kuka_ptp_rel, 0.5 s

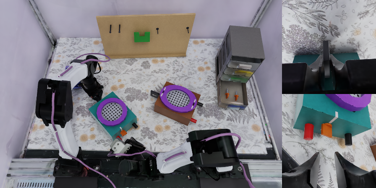R joints 94 108 47 18 57 5, 108 80 60, 80 47 -36, 60 -63 49, 27. L joints -7 110 75 -53 -4 -49, 332 250 45, 6 6 -100, 67 -74 0, 10. Camera -173 12 972, 50 2 -87, 1 -100 -2

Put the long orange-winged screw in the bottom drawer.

R: PTP_REL {A1 -4.90, A2 5.38, A3 3.86, A4 5.73, A5 -3.50, A6 -5.23}
R: GRIP(27.6)
L: PTP_REL {A1 -0.09, A2 0.03, A3 0.03, A4 -0.05, A5 0.05, A6 -0.08}
L: GRIP(0.0)
